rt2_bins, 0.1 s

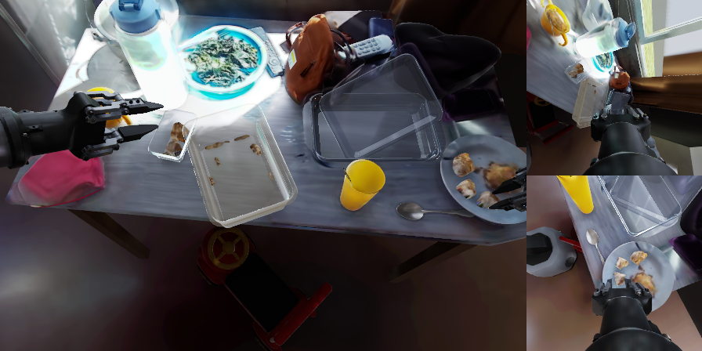R 576 -528 36, 9 20 -98, 93 -36 1, 37. L 549 125 287, 60 -62 -51, 35 -37 86, 39. Camera 259 -68 697, 45 5 -89, 9 -100 -1

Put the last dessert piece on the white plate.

0 128 128 128 128 128 128 132 128 128 128 128 128 128 144
